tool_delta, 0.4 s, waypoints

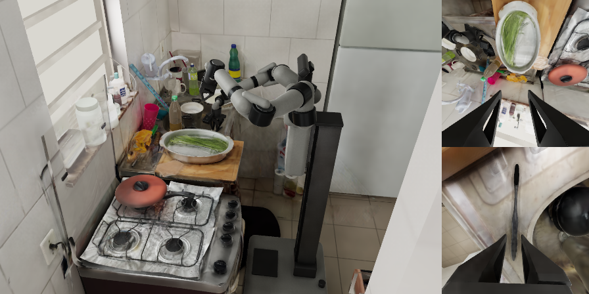R -32 1178 1907, -6 99 -9, -84 0 54, 27. L -71 796 1581, -28 92 28, -14 25 -96, 47. Camera 1203, 0 56 83, 100 0 0

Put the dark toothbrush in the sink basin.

R498501516499500499501 L500500500500500500501
